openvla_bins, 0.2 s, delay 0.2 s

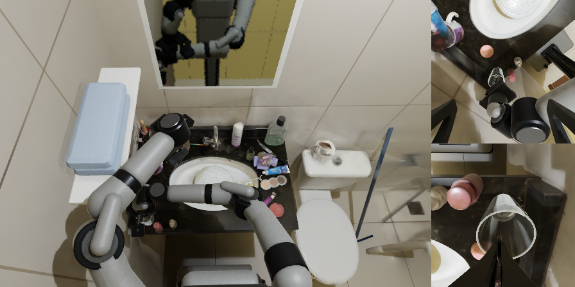R -274 269 1079, -7 50 86, -100 -2 -7, 3. L -151 35 880, 1 49 87, 74 58 -33, 89. Camera 1196, 1 -49 -87

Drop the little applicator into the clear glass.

129 127 129 128 128 128 0 128 128 128 128 128 128 252
